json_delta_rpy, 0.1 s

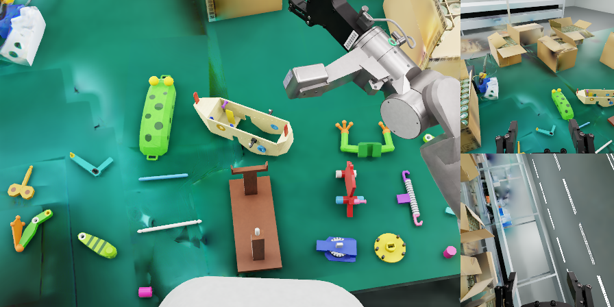R 611 -93 441, 78 58 22, -7 -27 96, 70. L 365 447 389, 89 -36 -27, -37 -93 2, 70. Camera 7 -6 1010, 48 3 -88, -4 -100 -6

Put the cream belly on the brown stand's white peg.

{"right": {"position": {"x": -13.5, "y": 35.7, "z": 5.5}, "rotation": {"roll": -5.0, "pitch": -4.7, "yaw": 3.7}}}
